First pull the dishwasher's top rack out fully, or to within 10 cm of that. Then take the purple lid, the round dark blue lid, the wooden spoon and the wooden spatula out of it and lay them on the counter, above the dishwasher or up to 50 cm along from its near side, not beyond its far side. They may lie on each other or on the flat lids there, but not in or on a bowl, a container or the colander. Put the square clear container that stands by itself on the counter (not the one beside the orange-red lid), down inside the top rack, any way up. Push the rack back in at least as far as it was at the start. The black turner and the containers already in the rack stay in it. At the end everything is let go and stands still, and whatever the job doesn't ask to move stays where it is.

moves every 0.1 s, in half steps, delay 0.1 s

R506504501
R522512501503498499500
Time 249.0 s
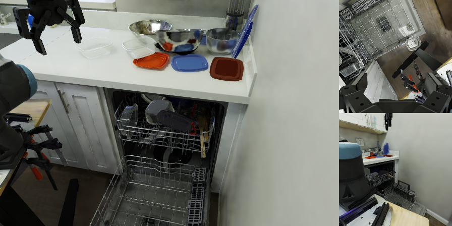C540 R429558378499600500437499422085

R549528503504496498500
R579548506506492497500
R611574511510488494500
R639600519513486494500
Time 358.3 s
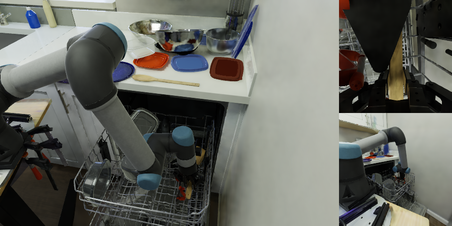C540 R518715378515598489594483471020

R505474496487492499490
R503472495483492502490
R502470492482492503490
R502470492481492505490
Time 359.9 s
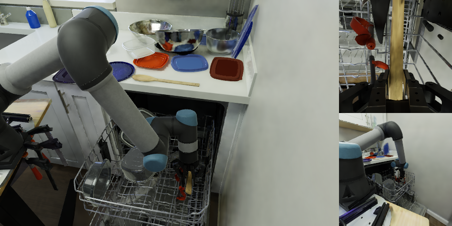C540 R516700373506594466599490489020

R500452484495500504490
R501450482
R499448481496504502490
R500448479
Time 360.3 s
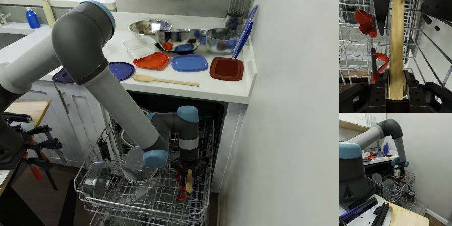C540 R516695372504593465599492489020

R500448479497506501490
R499448481502506501490
R500448484507504500490
R500446484512504500490
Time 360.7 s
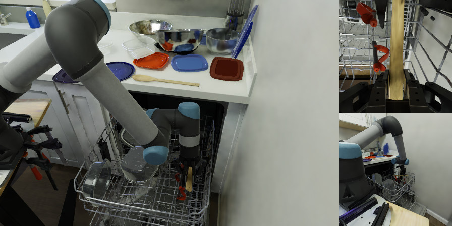C540 R516689370503593464599492487020

R501446487514502499490
R501446487517502498490
R500446488517502498490
R500446488517502498490
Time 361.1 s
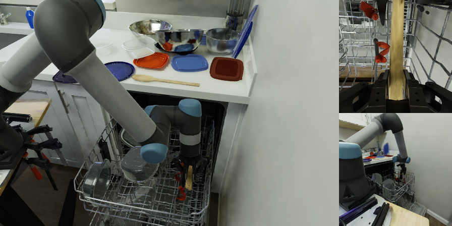C540 R515684369502595470599493486020

R500446488519502499490
R500446488519502499490
R501446487519502499490
R501446487519502499490
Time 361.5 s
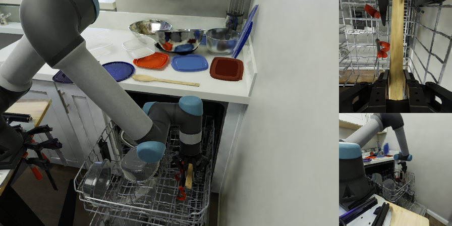C540 R515677367502598479599494484020

R501446487517502498490
R501458489513502498490
R501470494508502498490
R501480494
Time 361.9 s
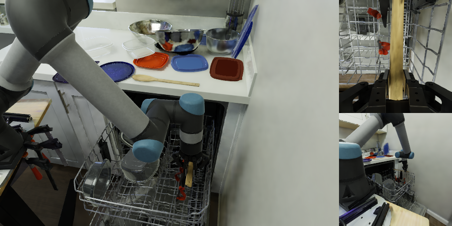C540 R515673366502599484598495483020

R502488497
R502492497
R502494497
R502494497
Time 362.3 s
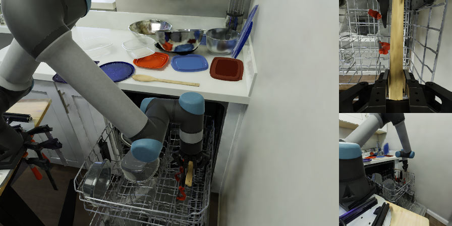C540 R515672366503599485598495483020

R501496498
hold
hold
hold
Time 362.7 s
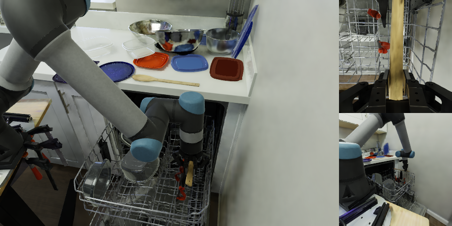C540 R515671366503599485598495483020

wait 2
R504486505502494501490
R514448512505482503490
R524390527510464506490
R531326543515446506490
R531268559519430506490
R524304551516442504490
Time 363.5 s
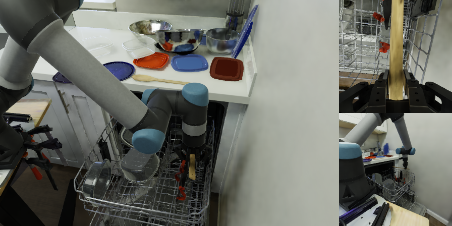C540 R518657369502600490600498499020

R513282558519436504490
R499276562519436504490
R488278562518436501490
R484310553516446500490
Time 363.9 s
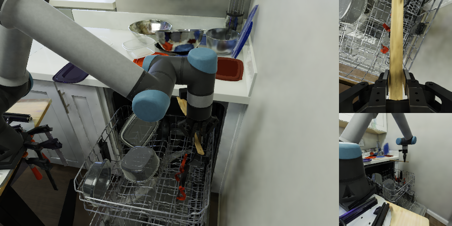C540 R519631376502600499597499525020

R487366539510462499490
R491418525507478500490
R497456514503488499490
R500478507
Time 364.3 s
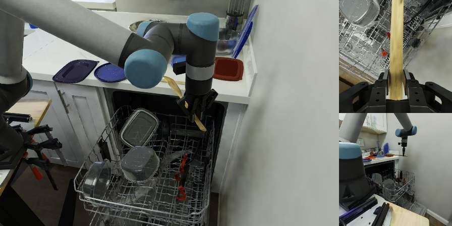C540 R517616380501600503592497539020

R502488504
R502492504
R503494502
R502496501
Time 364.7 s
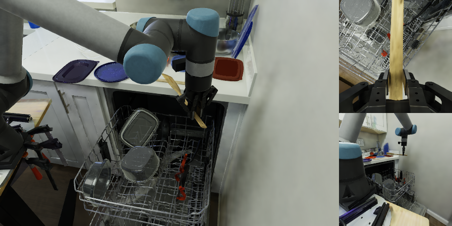C540 R517614381501600503591497541020

hold
hold
R506500522503494499490
R522496579505474496490
R540492663512446491490
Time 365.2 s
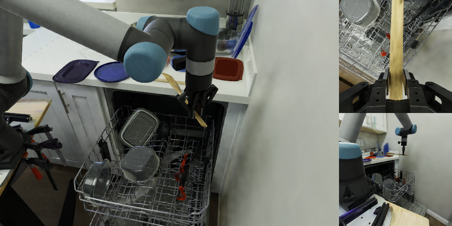C540 R518614382502600504591496542020

R550486755517414487490
R541490726516424488490
R533486784518408485490
R520492714513430489490
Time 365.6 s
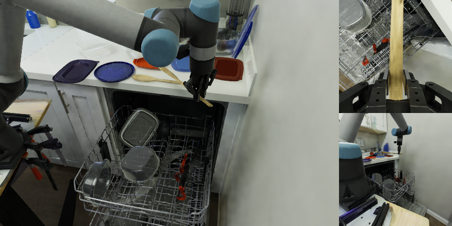C540 R523611409505599511573488567020

R508490765518416485490
R492488792519408483490
R487492739515424486490
R477490738515426486490
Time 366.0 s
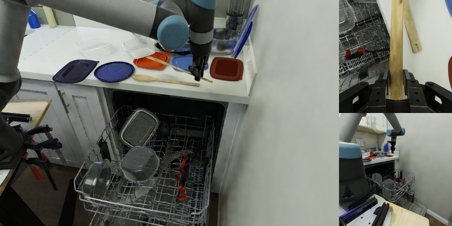C540 R524609441506598520544479587020

R475494689513442489490
R479498633508458493490
R486502584505474496490
R493506544503486499490
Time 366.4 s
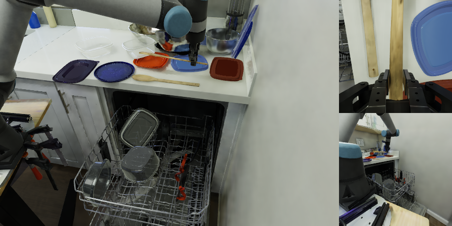C540 R522607462505596526522473594020

R495508520502494501490
R498508508
R498508503
R500508500
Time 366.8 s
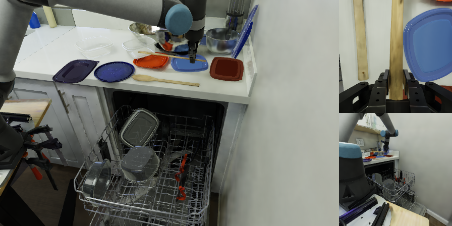C540 R521607464505596527520472594020

R500506500
R501504498
hold
hold
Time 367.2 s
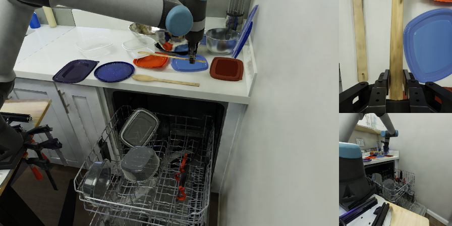C540 R521608464504596527520472594020

hold
R503536499
R503602499
R501638498
R498622499
R497590498
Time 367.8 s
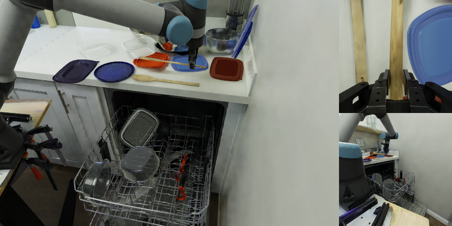C540 R522619464504596527520472594019

R497552498
R497528498
R497514498
R497508498
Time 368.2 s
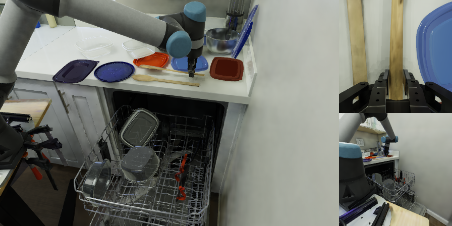C540 R522625464504596527520472594019

R498506499
hold
hold
hold
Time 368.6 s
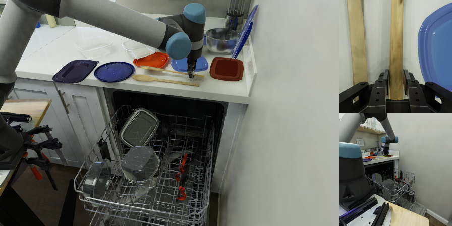C540 R521626464504596527520472594019

R501498498498500499525
R501498498498500499525
R500498500500500500525
R500498500500500500525
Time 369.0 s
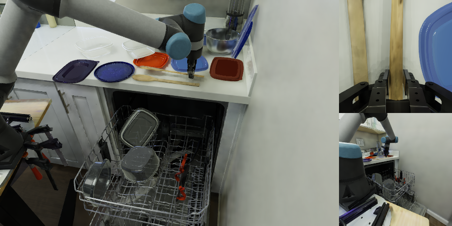C540 R521626464504596527520473594027

R499498502501500498518
hold
hold
R499496502
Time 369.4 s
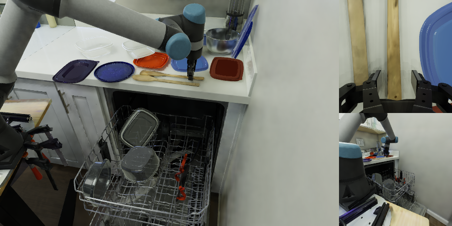C540 R521626464505596527520473594045

R500496500
R500496500
hold
hold
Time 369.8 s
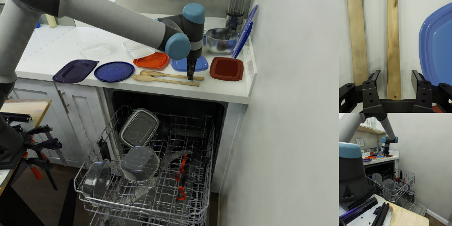C540 R521626464505596527520472594045

hold
R500488500
R500476500
R500464500
R502456501
R502456501
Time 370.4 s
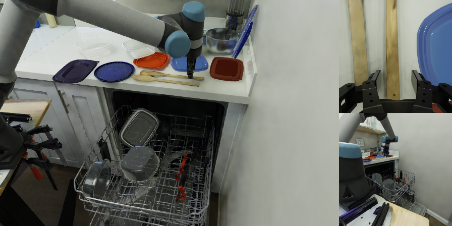C540 R521622464505596527520472594045

R502454501
R503454499
R503450499
R503450499
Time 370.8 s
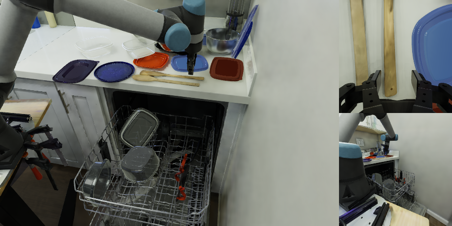C540 R521617464505596527520472594045

R502452501
R502464501
R502476501
R503486499
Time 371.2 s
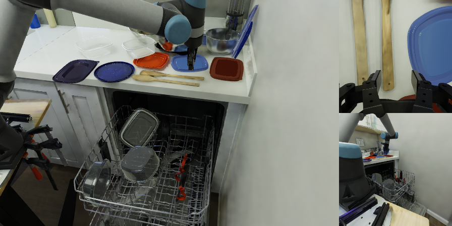C540 R521613464505596527520472594045

R503492499
R503494499
R502498501
hold
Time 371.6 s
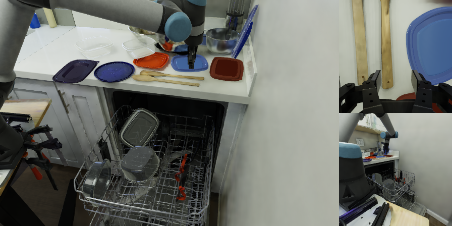C540 R521612464505596527520472594045

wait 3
R488496505497502501500
R456474521490508501500
R407444537481518501500
R350412553472528500500
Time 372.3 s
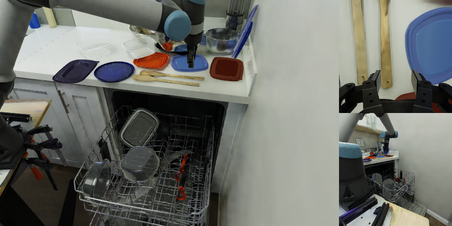C540 R519610466506597525522474594045

R301386559465540496500
R331404546471534495500
R310396539469538489500
R298392527470540483500
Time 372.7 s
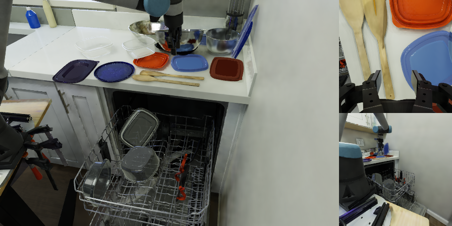C540 R495596473511599510537487592045

R289390515471542479500
R299396505473540478500
R340418498481532480500
R390446495487522486500
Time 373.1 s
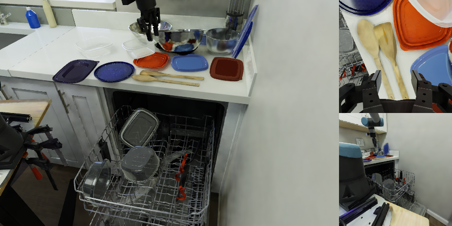C540 R474584475519598497549493587045

R434470495493514492500
R464488495496506495500
R481496496
R489502499
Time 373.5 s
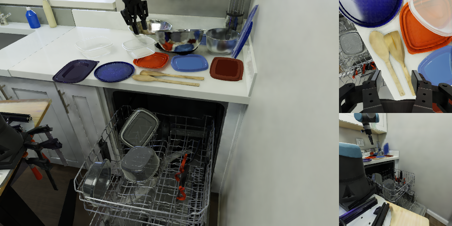C540 R467580474522597494553493584045

R494502499
R496504500
hold
hold
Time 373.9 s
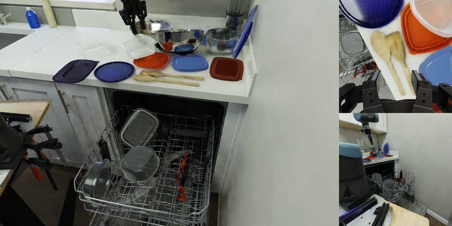C540 R466580474523597493553494584045

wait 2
R495502509502502501500
R473510531504504500500
R441522563508508498500
R399536599512512495500
